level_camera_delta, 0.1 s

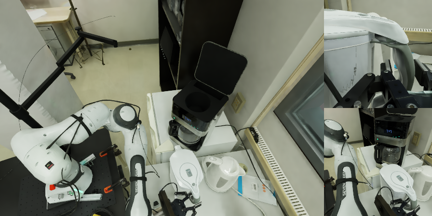R 164 891 137, 91 7 41, 41 -1 -91, 38. Camera 943, 0 80 61, 100 0 0

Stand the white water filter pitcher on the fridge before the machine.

R510500499501504501499
